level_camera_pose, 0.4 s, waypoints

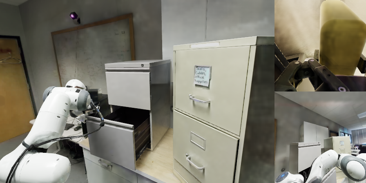R -383 607 1211, 21 96 17, -68 1 74, 61. Camera 738, -1 24 97, 100 5 0
R404652553521596517432501574061

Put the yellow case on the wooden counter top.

R404653554521596519432500573021
